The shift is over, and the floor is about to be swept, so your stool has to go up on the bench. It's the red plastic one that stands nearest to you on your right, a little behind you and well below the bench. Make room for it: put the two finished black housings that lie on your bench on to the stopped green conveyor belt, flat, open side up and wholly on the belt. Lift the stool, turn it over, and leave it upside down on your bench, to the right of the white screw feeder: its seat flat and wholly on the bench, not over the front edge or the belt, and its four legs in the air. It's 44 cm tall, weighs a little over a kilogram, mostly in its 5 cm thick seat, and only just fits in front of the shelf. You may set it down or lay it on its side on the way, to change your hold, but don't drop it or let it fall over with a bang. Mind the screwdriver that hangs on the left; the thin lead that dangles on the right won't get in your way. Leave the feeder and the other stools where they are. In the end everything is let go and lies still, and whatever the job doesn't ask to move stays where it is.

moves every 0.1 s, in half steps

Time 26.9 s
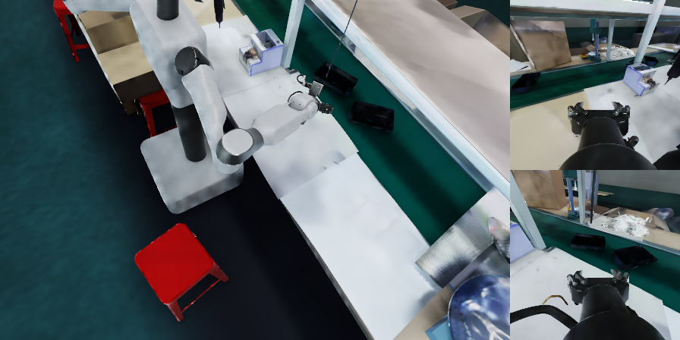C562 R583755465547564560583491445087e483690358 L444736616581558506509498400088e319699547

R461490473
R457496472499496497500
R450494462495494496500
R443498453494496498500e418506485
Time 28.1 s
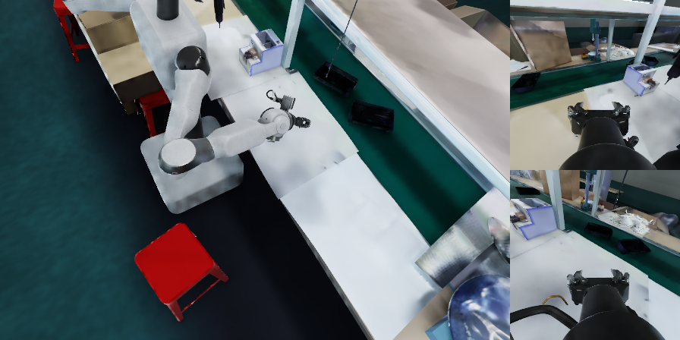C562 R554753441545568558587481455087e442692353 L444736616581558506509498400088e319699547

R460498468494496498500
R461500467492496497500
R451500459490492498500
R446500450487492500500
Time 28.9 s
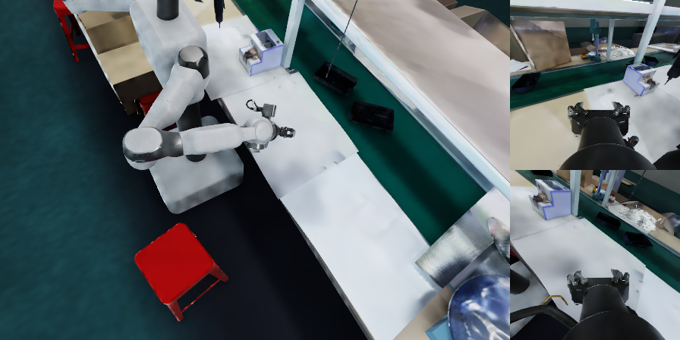C562 R536754425541575552590474466087e420685358 L444736616581558506509498400088e319699547

R462500465491494501500
R464500464489494500500
R455502454487492502500
R447502447485492501500e447500528
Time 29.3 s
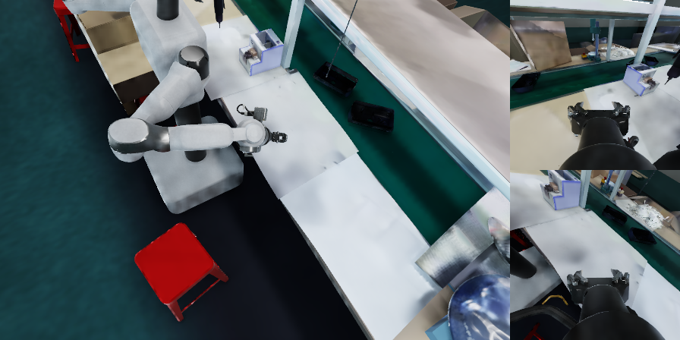C562 R527754416537580547592472474087e411681362 L444736616581558506509498400088e319699547

R464502464489494500500e463514520
R467502467489494500500
R458504457484490503500
R450508445482490504500
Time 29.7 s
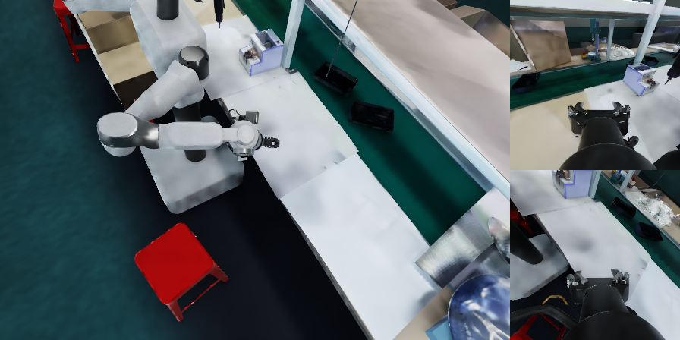C562 R519755409534584542594472481087e405681366 L444736616581558506509498400088e319699547

R465504462489494502500e472514519
R465508462488494504500e474520518
R461512454484492503500
R452516446481492506500
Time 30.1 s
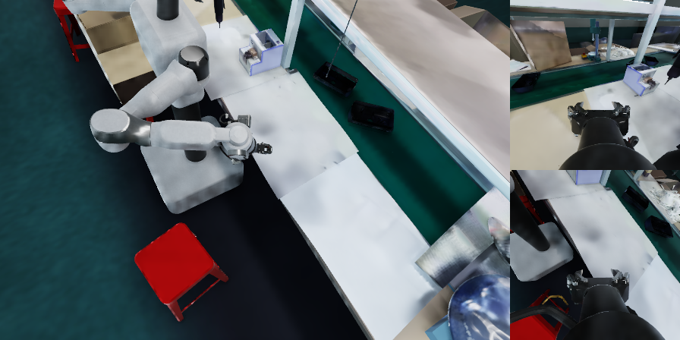C562 R510758399529590534596473491087e399681370 L444736616581558506509498400088e319699547

R465512462487494506500
R467516467487494506500
R458526457482494508500e485496512
R450532452481492510500e484496515
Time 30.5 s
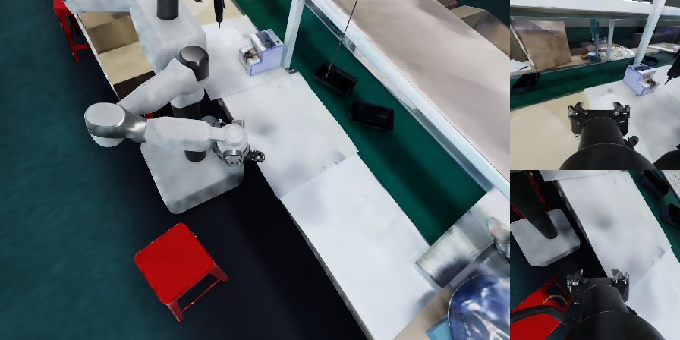C562 R502762390522594524597477498087e396678373 L444736616581558506509498400088e319699547

R468520471489494507500
R468526471488496509500
R459538461485496512500
R452544461484494513500
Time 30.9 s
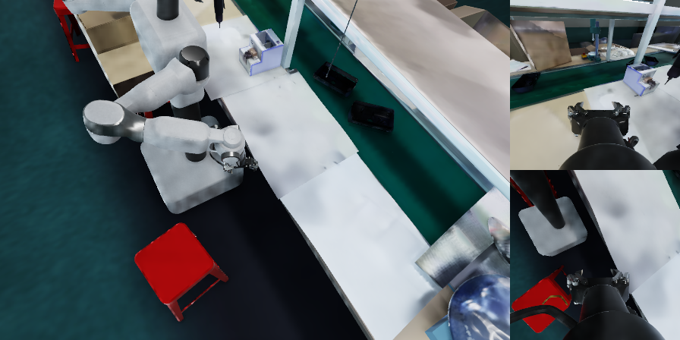C562 R494769383515598515599484504087e395677374 L444736616581558506509498400088e319699547

R467530473488496509500
R470532476490496509500e500508500
R463544472487496512500e503512497
R460552470486496514500
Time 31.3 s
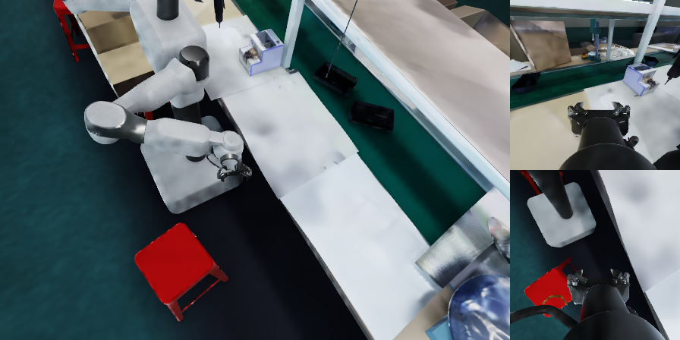C562 R487777377507600506599493508087e395677373 L444736616581558506509498400088e319699547

R472536479490496509500
R472538479492496510500
R465548472488496515500
R459556472486496516500
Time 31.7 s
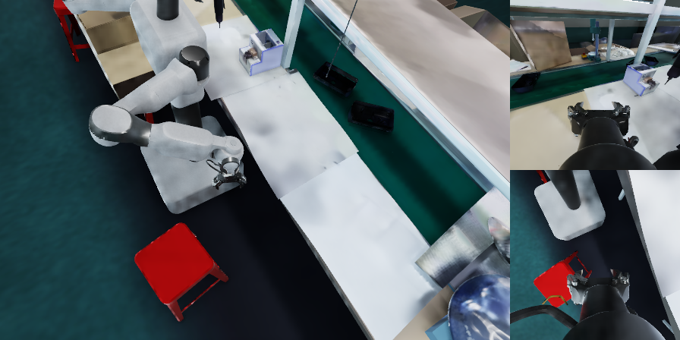C562 R481786371498600497599502511087e398677371 L444736616581558506509498400088e319699547

R472538483491496512500e512514491
R471540485493496512500e513518488
R470552476491494514500
R460560475488492515500
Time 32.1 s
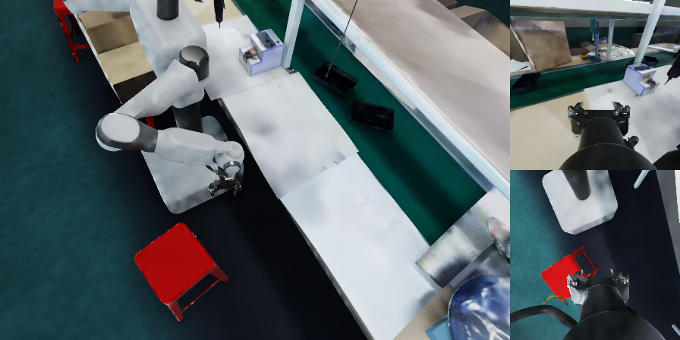C562 R474795367489599489598513515087e403679367 L444736616581558506509498400088e319699547

R472542483492496510500
R473542488493494512500
R470552478490490516500
R461562477491490518500
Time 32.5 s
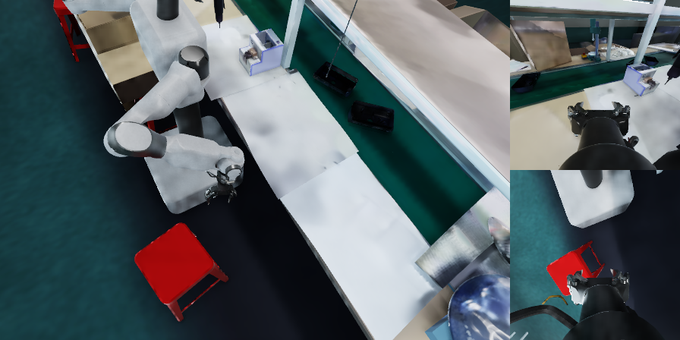C562 R468805363480596482595523520087e410681363 L444736616581558506509498400088e319699547

R471544485493494512500
R474544484493492512500
R471554481492486516500
R466562477493484519500
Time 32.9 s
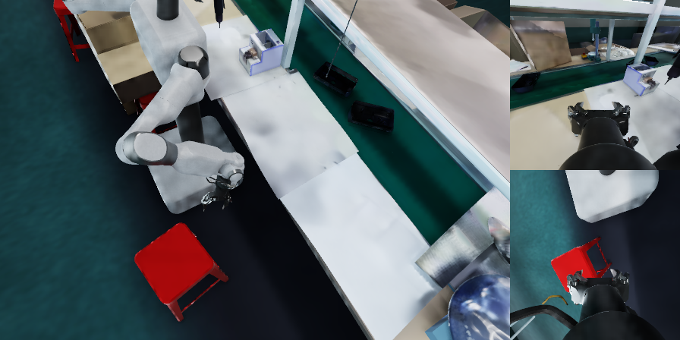C562 R462815360472593475590534526087e419685358 L444736616581558506509498400088e319699547

R478540485496490511500e552506479
R479540482495488513500e561506480
R472552477493482519500
R473558475494482517500
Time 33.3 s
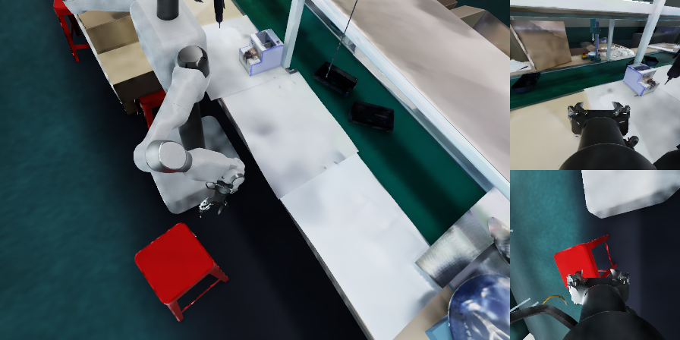C562 R458824357466589469584543533087e430688355 L444736616581558506509498400088e319699547

R475558476496480518500
R474562473494478521500
R482550479496482518500
R482546479498482516500e558536500
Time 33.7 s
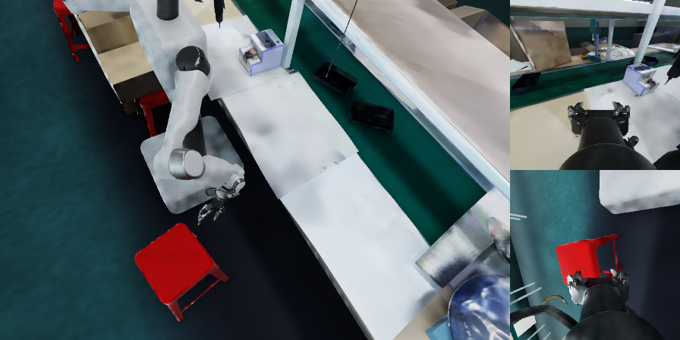C562 R454835352460583461573554542087e442697353 L444736616581558506509498400088e319699547

R483546477498480516500e552540504
R487544478496482516500
R490528488498490510500
R495522490500490506500
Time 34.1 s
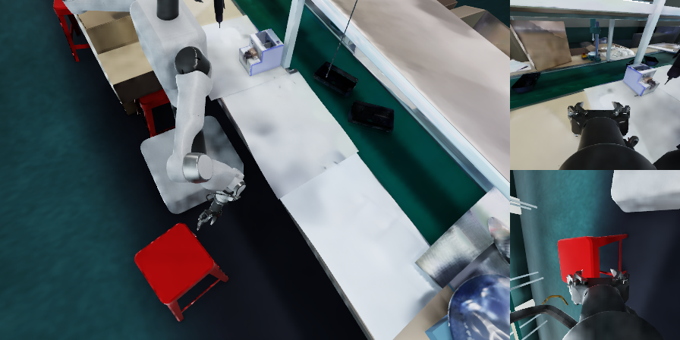C562 R451843349457578455561562550087e450705355 L444736616581558506509498400088e319699547

R494522487499490508500
R493522491499492508500
R495518492500492506500
R493514495500494506500e516512504
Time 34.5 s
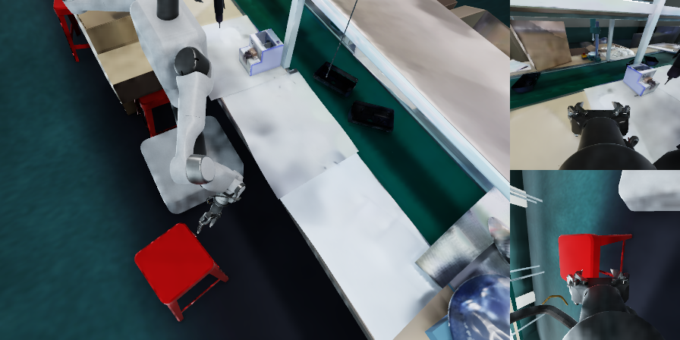C562 R450847347457576452554565553087e451709356 L444736616581558506509498400088e319699547

R495512496501496504500e516510504
R500510494501496504500
R496510494501494504500
R496512494499496504500
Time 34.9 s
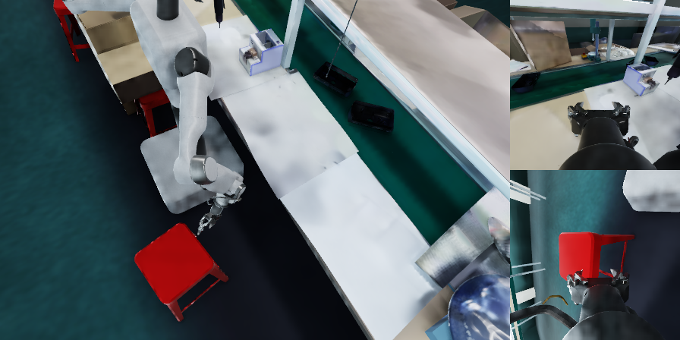C562 R450849346456575450551566555087e453711356 L444736616581558506509498400088e319699547

R492510497
R498504499
hold
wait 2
R484514490489500513500
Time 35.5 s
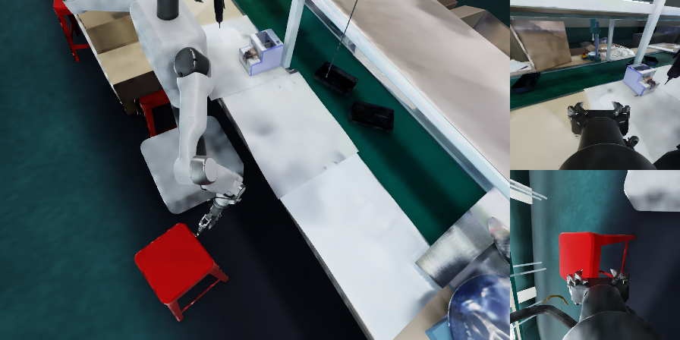C562 R449850345455572448549569554087e453715358 L444736616581558506509498400088e319699547

R473528480477502523500
R472538477473504526500
R474536471471504526500
R467532462471502526500e531596567
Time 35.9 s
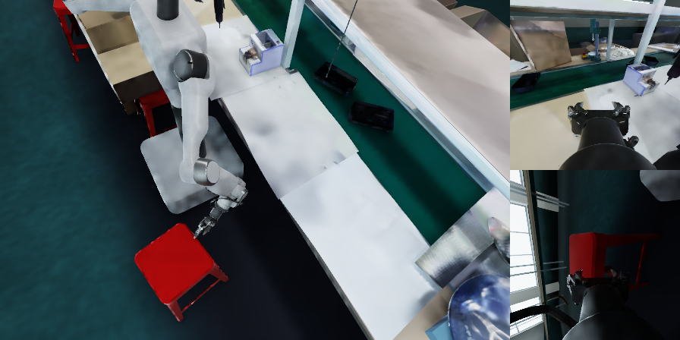C562 R443857341442552438535585539087e454735369 L444736616581558506509498400088e319699547

R459528455471502528500e535590574
R455514443472502524500
R451508442476502519500
R469500457485500512500
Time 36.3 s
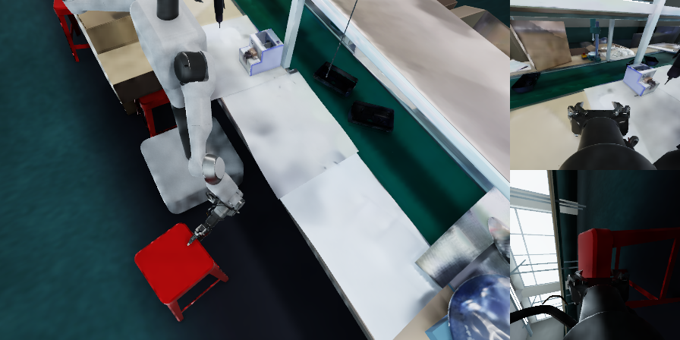C562 R435860332435534431522594525087e458748381 L444736616581558506509498400088e319699547

R474500467489500507500
R473502464491500507500
R475500476493502506460e512518526
R491498488497502503460
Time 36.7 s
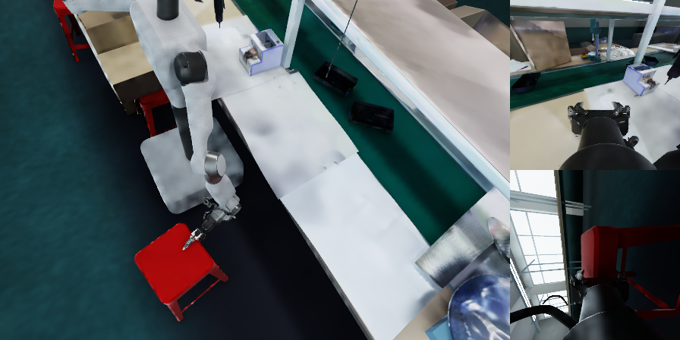C562 R430860327433526430517597520072e459753387 L444736616581558506509498400088e319699547

R504498495498498499460
R501498496498498499460
R501498496500500500460
R501498496500500500460
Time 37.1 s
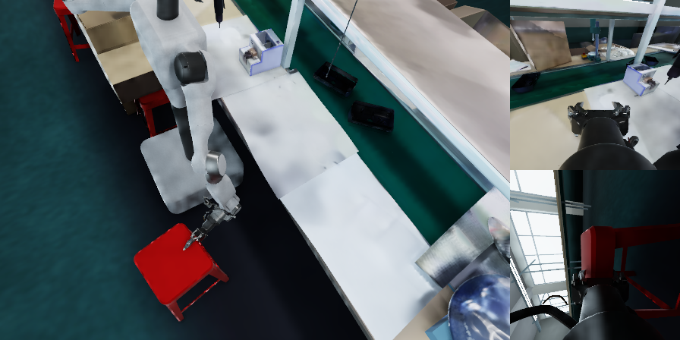C562 R430860327434526430517597519066e459752386 L444736616581558506509498400088e319699547

R493480489
R486462480
R479448475
R478450479502500501460
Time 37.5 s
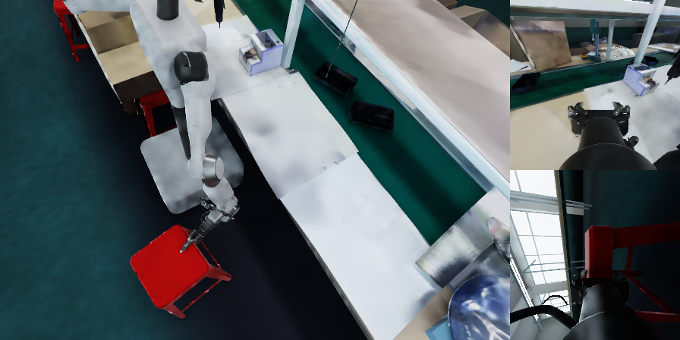C562 R428854323434526430518597519059e457747379 L444736616581558506509498400088e319699547

R479450482503500499460
R478446479503500499460e514434445
R475440474502502501460e521428448
R477438470502500501460
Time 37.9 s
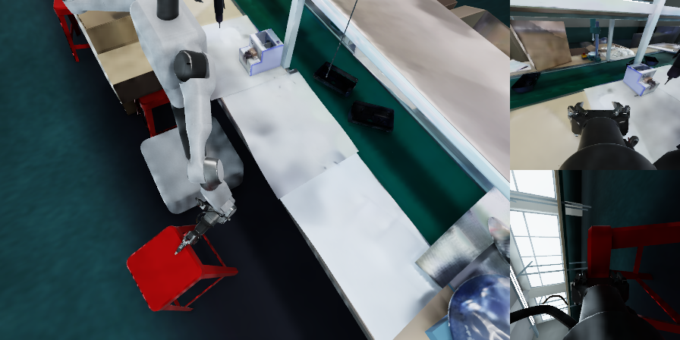C562 R423844319434530432521595522051e459732367 L444736616581558506509498400088e319699547

R473426464500502500460
R467414456499506502460
R467408450499510502490
R470406449500514500490e547398466
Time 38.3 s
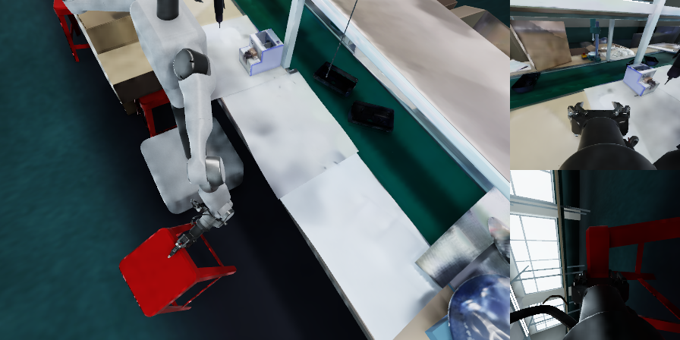C562 R419831313430534437525594524051e462717359 L444736616581558506509498400088e319699547

R480434463497508501490e538436482
R489462477494500504490
R488484493
R487484495
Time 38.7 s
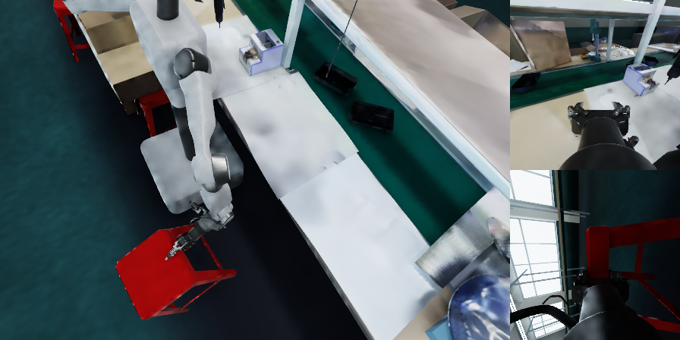C562 R418827310429535439526594523051e466710357 L444736616581558506509498400088e319699547

R489484490
R489482490
R491484490
R495488492
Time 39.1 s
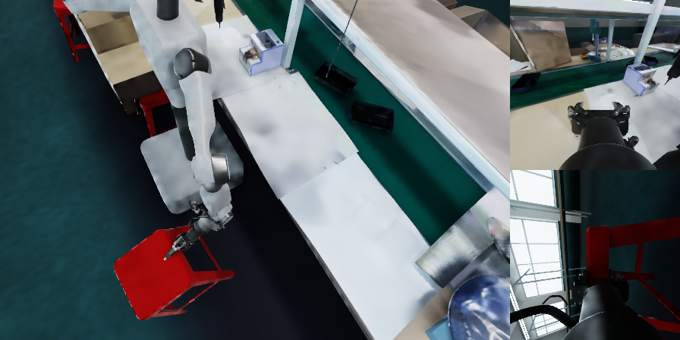C562 R417825309429533438525594522051e466710357 L444736616581558506509498400088e319699547

R498494495
hold
hold
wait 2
R502478488504514495490
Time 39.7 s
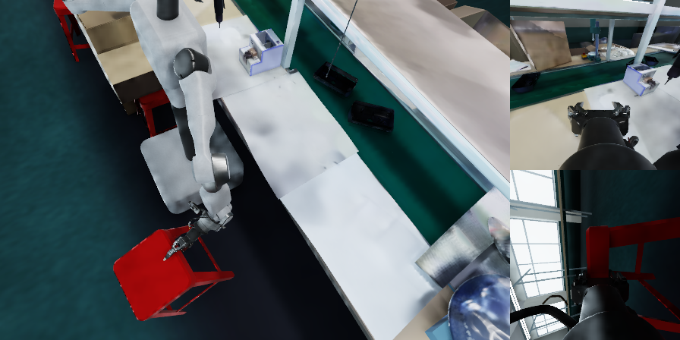C562 R417824309427533440526594522050e467708357 L444736616581558506509498400088e319699547

R504458476508530490490
R514464473507534486490
R516484480508534484490
R510504495509534480490
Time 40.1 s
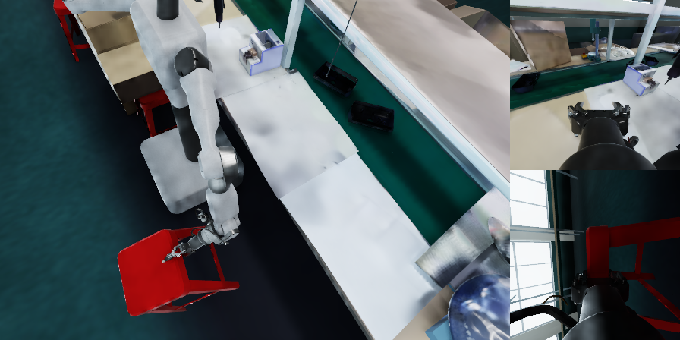C562 R418819306419544462540590519050e473698356 L444736616581558506509498400088e319699547

R509510499508532477490
R510514497506530477490
R508518501506530477490
R505522504505530474490
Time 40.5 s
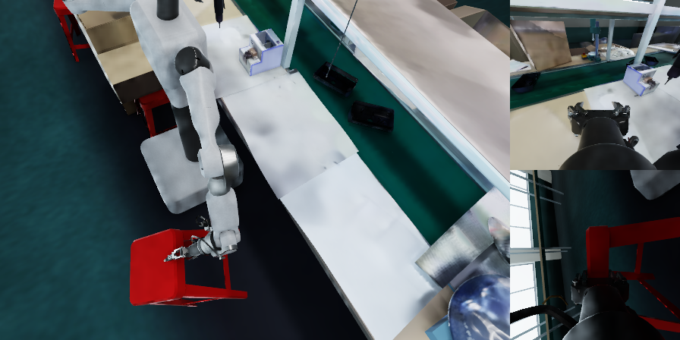C562 R420822308421559484558580512050e473695355 L444736616581558506509498400088e319699547

R502524505506528472490
R501524504504526472490
R501524504502526471490
R501522504500526470490
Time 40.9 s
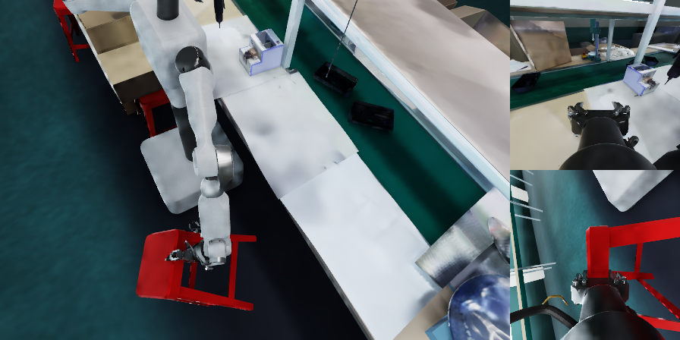C562 R421827309433575500575567500050e468692354 L444736616581558506509498400088e319699547

R501522503499526468490
R504520499497524467490
R504518499497524467490
R506514496495522466490e445480493
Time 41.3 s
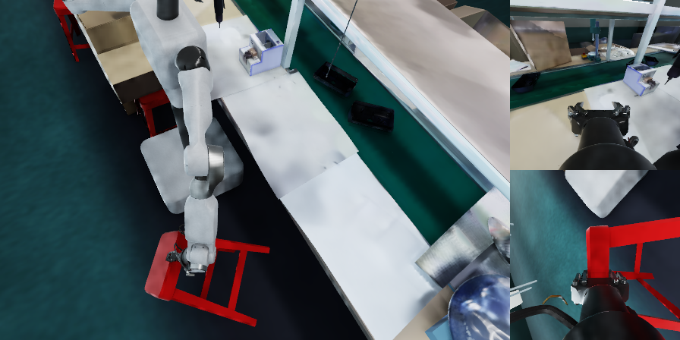C562 R422830309452588508586548485050e462689353 L444736616581558506509498400088e319699547

R508512495494522464490e438478494
R510508489492520463490
R514506490492520463490
R517504487490520462490
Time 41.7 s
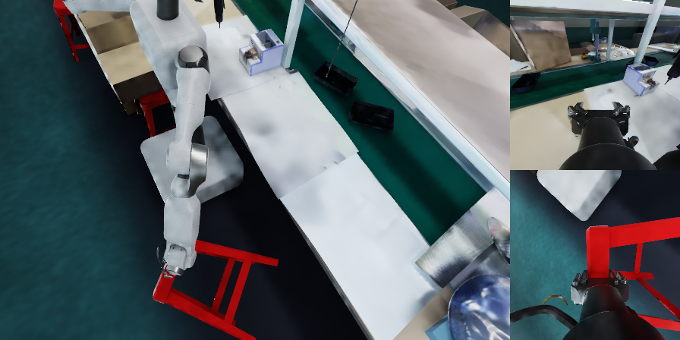C562 R423831306476597508592525470050e451685352 L444736616581558506509498400088e319699547

R518500485488520462490
R521494482487518461490
R527490480485516460490e429478508
R530486475483514460490e424480510
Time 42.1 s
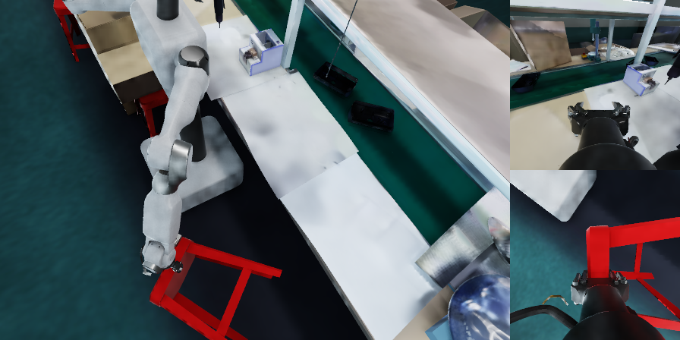C562 R424830302497600501592503460050e441681353 L444736616581558506509498400088e319699547

R536482471483516460490
R542476466481514459490
R543472465479512458490
R546464461479512458490
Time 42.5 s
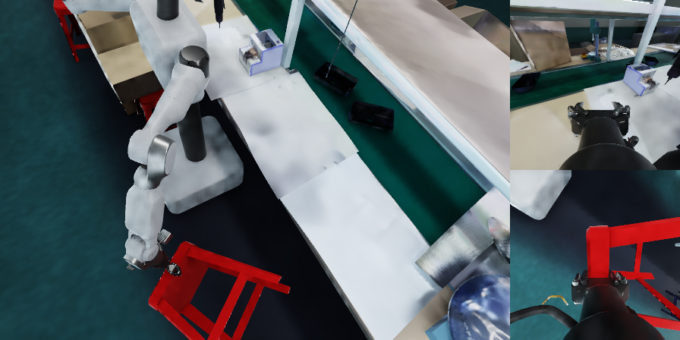C562 R428825296523596487584473453050e427679356 L444736616581558506509498400088e319699547

R549458460479512458490
R556448457475510457490e433496525
R561442456475508457490e433500527
R566432454473508456490
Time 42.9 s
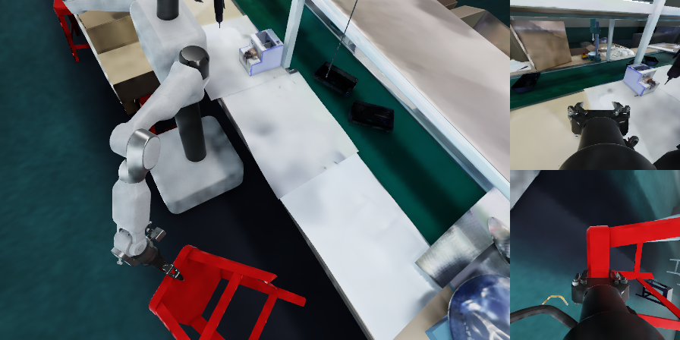C562 R434816289543586472573449455050e416678360 L444736616581558506509498400088e319699547

R573424452474506454490
R580416455474504454490
R580410457474502454490
R583402458472500454490e458510523
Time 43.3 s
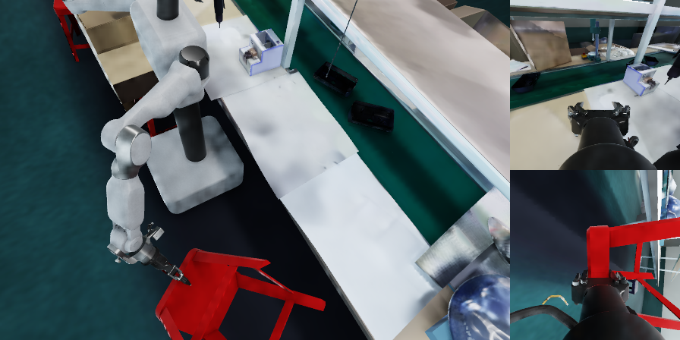C562 R444805283560570461560429462050e411678363 L444736616581558506509498400088e319699547

R587396461472500454490e459514524
R591386465473498452490
R598378472473496452490
R599378485477492453490
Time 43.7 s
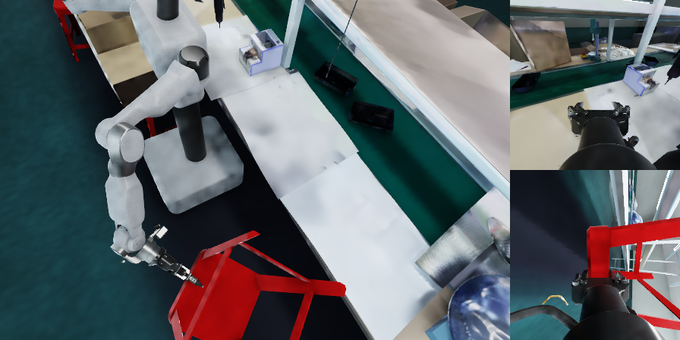C562 R460787279577544455539410479050e405680366 L444736616581558506509498400088e319699547

R598376493477490453490
R599378509479488454490e483518511
R599378519481486453490e483520511
R564412513487492465490
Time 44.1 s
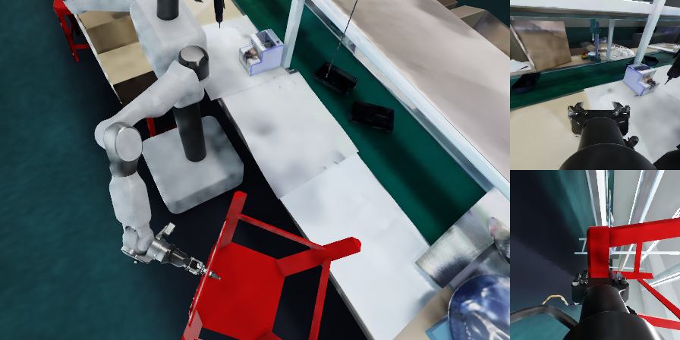C562 R475772282588524459522403491050e403682367 L444736616581558506509498400088e319699547

R529444498493500478490
R507464492496502488490
R509464493497502486490
R512462491497502486490
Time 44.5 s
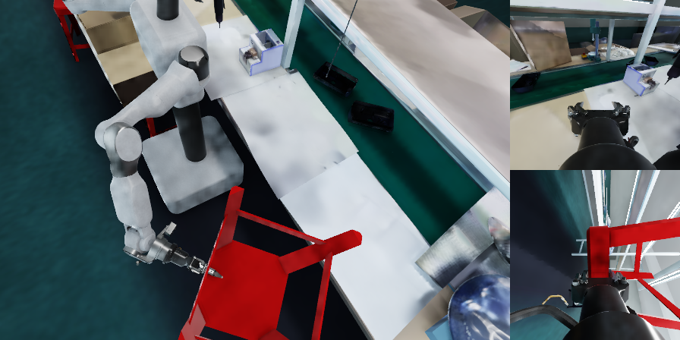C562 R477769283590520460518402492050e403683367 L444736616581558506509498400088e319699547

R512462491495502485490
R509470493495502490490
R506482496498502493490
R503492499
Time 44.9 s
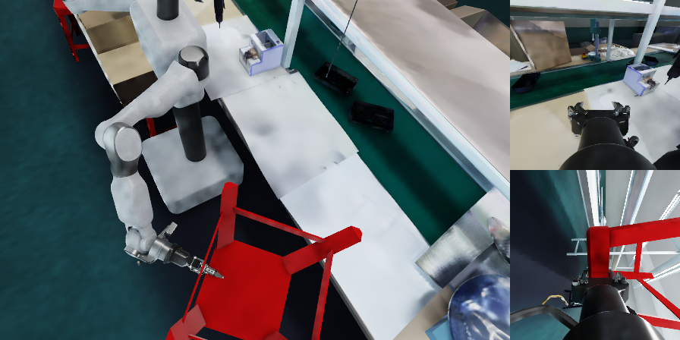C562 R478766282590515459514401494050e403683367 L444736616581558506509498400088e319699547

R503494499
R503496499
hold
hold
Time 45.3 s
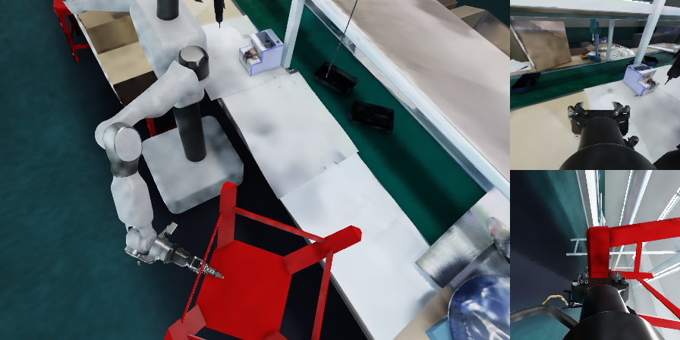C562 R479765282590514459513401494050e403683367 L444736616581558506509498400088e319699547

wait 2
R515484523497492497490
R530470545495486492490
R530474545496486492490
R530480547498488493490
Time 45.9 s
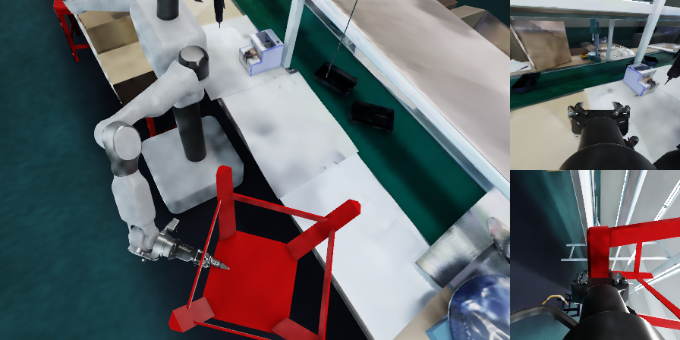C562 R484760289594508466508400497050e402682367 L444736616581558506509498400088e319699547

R529480555498486493490
R538476565499482491490
R537480567498482493490
R533482567498482495490e480500514
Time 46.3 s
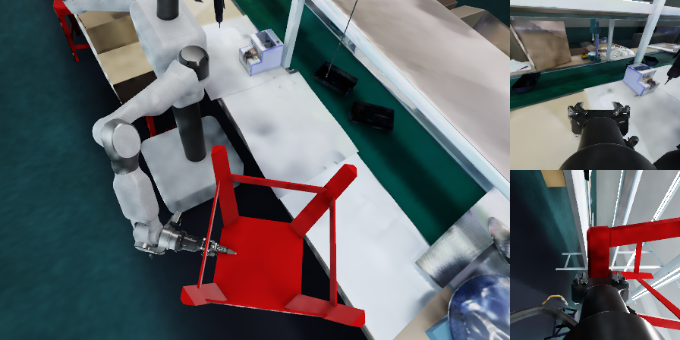C562 R490755301597503477503400500050e402680368 L444736616581558506509498400088e319699547

R534482570499482496490e474504518
R535486568499484496490
R536488571499484496490
R535490574501482496490
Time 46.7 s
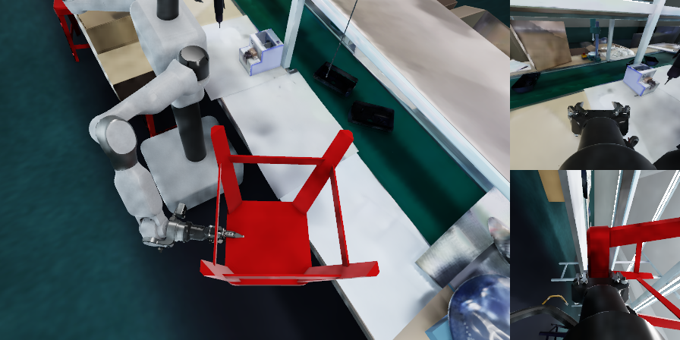C562 R496752314599500488500400500050e399680370 L444736616581558506509498400088e319699547

R521492546501488496490e483508513
R521496546501488498490e479514516
R526496558501488498490
R533496578501482498490
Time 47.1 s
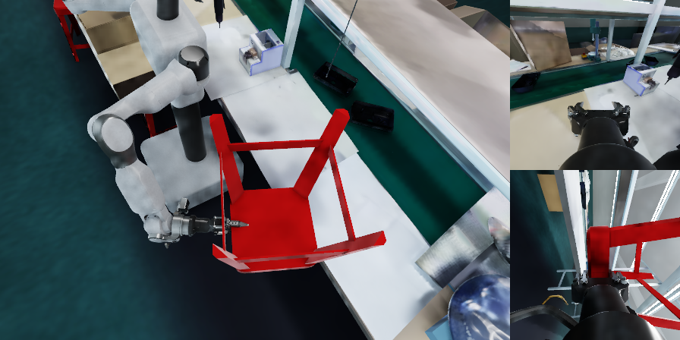C562 R501751324600498497498400500050e396681372 L444736616581558506509498400088e319699547

R536498581501482498490
R533498578501482498490e491506507
R532500580501482498490e490510509
R522502551503490499490
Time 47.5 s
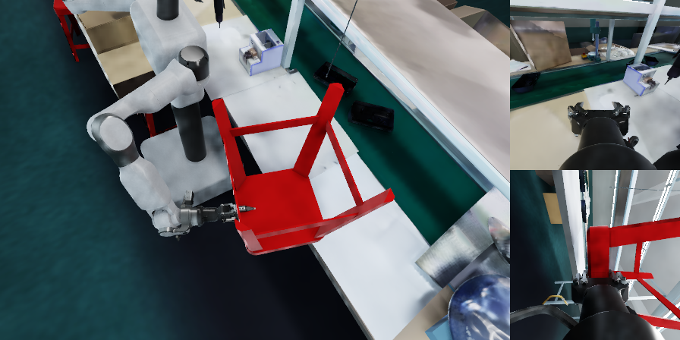C562 R506751337600497508497400500050e396681373 L444736616581558506509498400088e319699547

R520502550502490501490
R524506562500486500490
R532510582500482500490
R533512584502482501490
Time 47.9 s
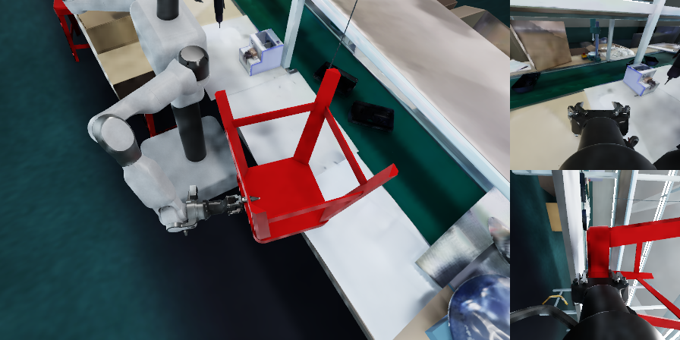C562 R511751348599497516497400501050e396682372 L444736616581558506509498400088e319699547

R529516583502482501490e500516500
R529520583501482503490e501520498
R531522579502484501490
R529524577502484501490
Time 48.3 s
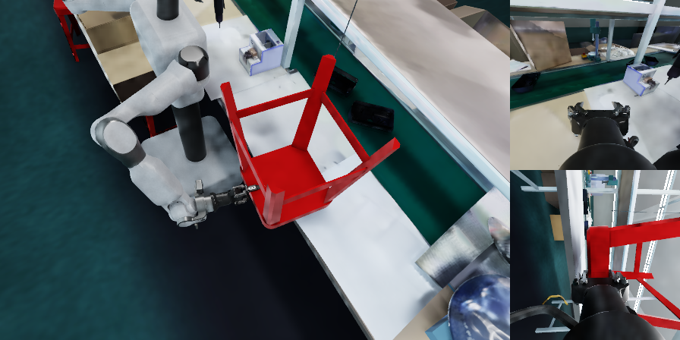C562 R515754360597499525498400501050e397684371 L444736616581558506509498400088e319699547

R528532581501484503490
R524546573501486503490
R522554563502488501490
R520560556501490503490
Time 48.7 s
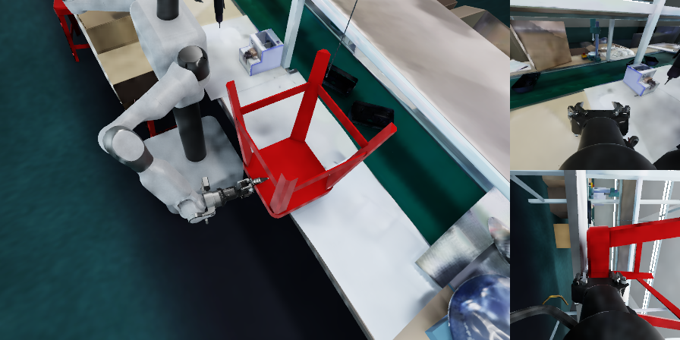C562 R520762372594499534499400500050e401690369 L444736616581558506509498400088e319699547

R512542536499494502490
R507522522
R504508512
R502504513
